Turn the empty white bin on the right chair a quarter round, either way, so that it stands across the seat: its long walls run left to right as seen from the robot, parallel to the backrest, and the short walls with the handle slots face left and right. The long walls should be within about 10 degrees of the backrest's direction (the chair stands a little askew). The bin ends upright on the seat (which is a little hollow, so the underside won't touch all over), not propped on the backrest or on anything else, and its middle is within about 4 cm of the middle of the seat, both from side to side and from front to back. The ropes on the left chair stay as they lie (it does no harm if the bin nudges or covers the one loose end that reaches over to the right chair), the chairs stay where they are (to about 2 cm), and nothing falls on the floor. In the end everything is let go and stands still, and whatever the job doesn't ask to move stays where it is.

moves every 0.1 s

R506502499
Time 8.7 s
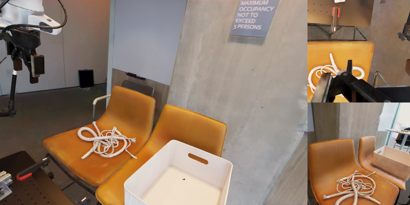C520 R398541376476596516413472541085e375462252

R512504498499500499500
R529510495498501497500
R546516493497501495500
R565522491496502494500
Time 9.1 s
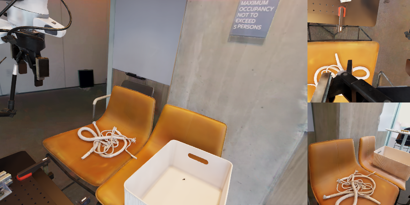C520 R405543374479597514414475543085e375461254

R576526490495502493500
R582529490495501493500
R583529490494501492500
R583528491494501492500
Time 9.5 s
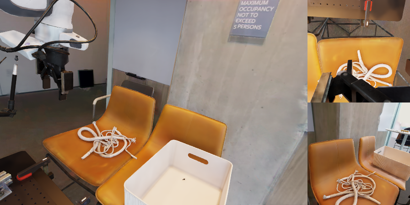C520 R427552370486599510414483548085e378458262

R584525493494501492500
R585524494494501492500
R586523495494501492500
R587524495493501493500
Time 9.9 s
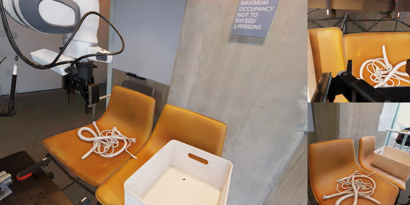C520 R449560367494600505414492551085e384456273

R587524496493500493500
R588524496493500493500
R590524497493500492500
R589523497493501492500
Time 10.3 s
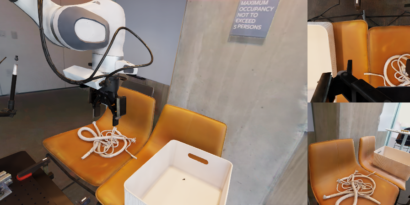C520 R473568364501600499415501553085e394455285

R588522498493501492500
R579519500494500493500
R571516501494500494500
R555511502496499496500
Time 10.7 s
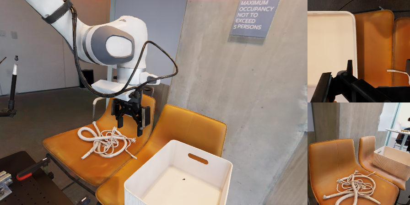C520 R493574363507600494417509555085e405458296

R542506503497499496500
R529501502498499497500
R519498501498498498500
R513496501
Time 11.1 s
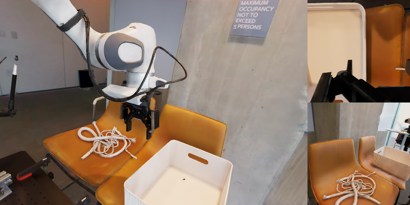C520 R499576363508599492417511555085e409460300

R511495500
R510495499
R509496498
R507497498
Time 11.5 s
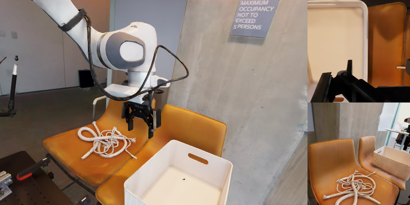C520 R501575364510599492417512554085e410460301

R505498498
R502499498
hold
R498500499
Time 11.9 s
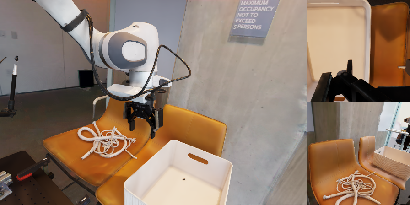C520 R502575363510599492417513554085e410460301

R498500499
hold
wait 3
R503502505
R506506510
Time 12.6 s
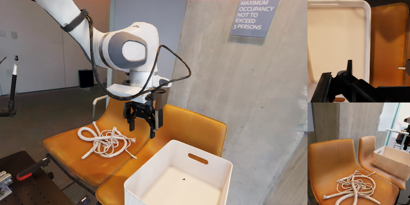C520 R502575363510599491417513554085e411460302

R513514520
R519522528
R519524531
R521530534
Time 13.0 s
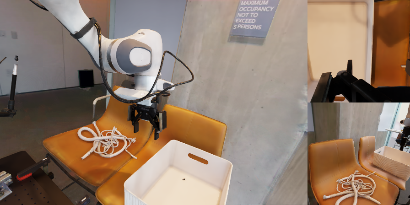C520 R506579368510599489416514553085e415463307

R522534536501501500500
R522533535
R521539533502502499500
R521543531503502499500
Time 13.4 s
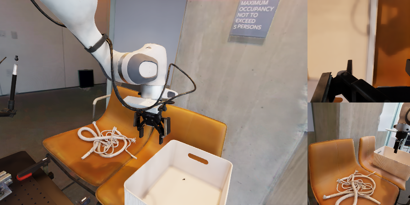C520 R511587373510599487415515551085e421469314

R518542528503503499500
R516545523504503499500
R514547519504503499500
R511544516504504499500
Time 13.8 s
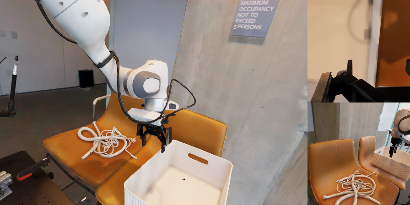C520 R515599377510599486415516550085e427476321

R510545512504504500495
R510546509504504499495
R509542508504504499483
R508538507505504499486
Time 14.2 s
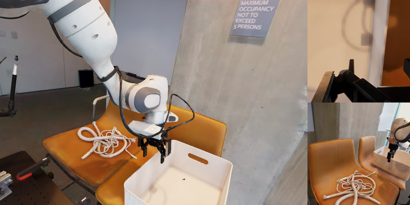C520 R517614377510598486415516550076e432483326

R506528508505504499472
R505519509505504499480
R503510509505503499460
R502505510505503499460
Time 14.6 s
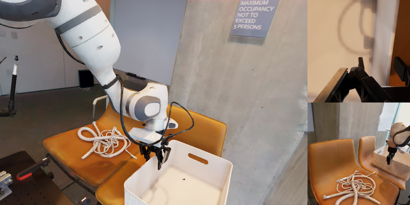C520 R519619377510598486415516550049e435487328

R501502510505503499460
R501502509505503499460
R501502509505503500465
R500502509504503500474
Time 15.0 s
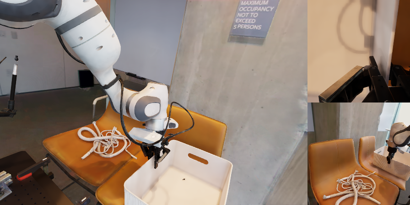C520 R519619378510599487415516551017e435487328

R500502507504503500482
R500502505502502500491
R501502503502501499495
R501502503501501499495
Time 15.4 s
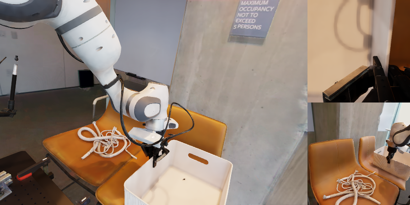C520 R519619379509599488416514553005e435487328

R501502503501501499495
R501502503
R501502503
R501502503
R501502503
R501501503
R501501503
R501495503
R501490503
R501478503
R501466503
R501458502
R500452500
R498458497
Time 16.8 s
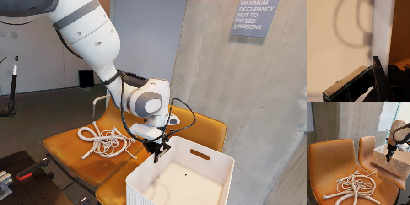C520 R520614381510599491417514554005e434485327

R497467495
R496475494
R495481494
R495483493
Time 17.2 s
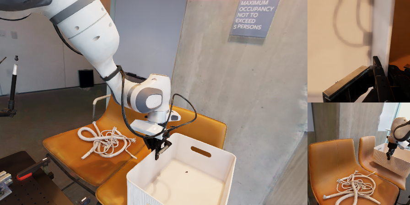C520 R520611381510599491417514554005e433483326

R495483494
R496483494
R497486496
R498491496
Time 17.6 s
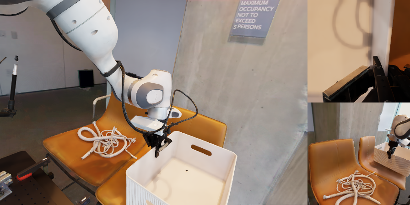C520 R519607380509599490417513555005e432482324

R498498496
R499502496
R500504497
R502503498
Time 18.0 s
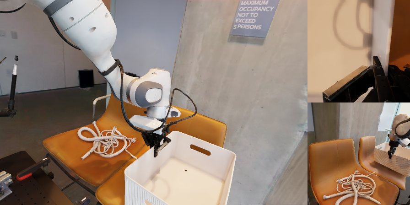C520 R518607379509599489417513554005e431481324

R504501500
R504500501
R504500502
R503500502
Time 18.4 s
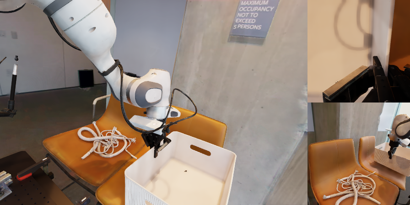C520 R518607379509599489417514553005e431481324

R503500503
R503501503
R501500500501498499495
R498500497501495500495
R491499490501488501495
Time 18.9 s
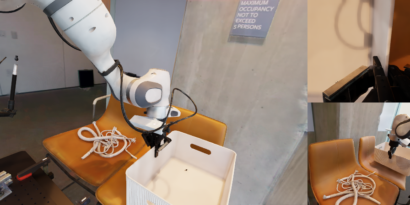C520 R519607379510599489416515552005e431480324

R483497482501481502495
R477494473501474503495
R473491466502469504495
R472489464502466504495
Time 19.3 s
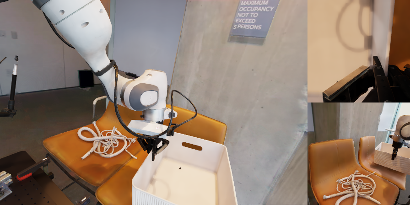C520 R515607373510599491405513529005e429476320

R473488463503465504495
R477488464503465504495
R480488466503465503495
R486489468503465503495
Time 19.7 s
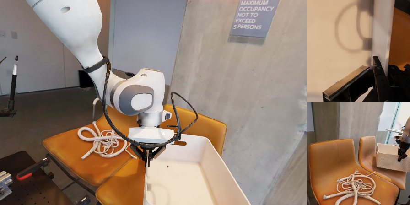C520 R510605362509599494400508495005e427471311

R490490471504465503495
R496491474504464503495
R500491477505465503495
R505492482505465504495
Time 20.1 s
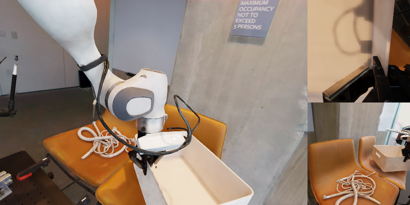C520 R510604352506600496409504459005e426468305

R509493486506466504495
R514493490506466504495
R517494493505466504495
R521496498505468504495
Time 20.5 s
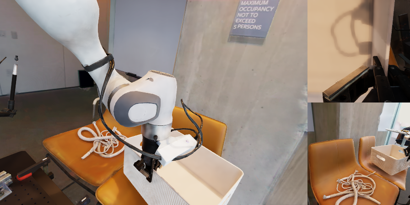C520 R514603345504600499429503430005e428468302

R523498503505470505495
R523505508505475505495
R522510511505479506495
R517516513505485505495
